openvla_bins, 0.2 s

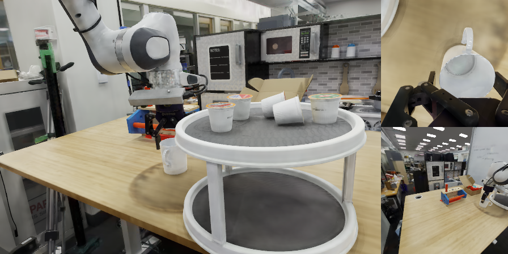R -44 63 729, 9 96 26, -94 0 33, 88. Camera 310, -9 -96 -27

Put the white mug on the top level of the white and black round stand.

128 128 128 128 128 128 254
